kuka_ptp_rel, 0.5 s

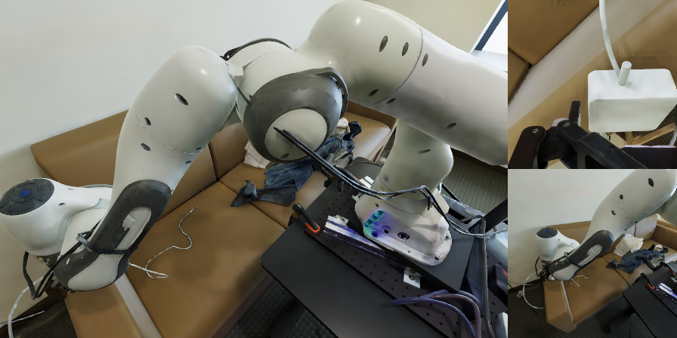R joints 55 68 -1 -68 -9 152 14, 484 649 283, 22 19 -96, -72 69 -3, 89. Camera 3 495 876, 51 -51 -69, -71 -70 0

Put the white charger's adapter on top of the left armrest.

PTP_REL {A1 0.37, A2 -13.75, A3 -0.17, A4 -14.95, A5 -0.35, A6 1.20, A7 0.48}
GRIP(89.4)
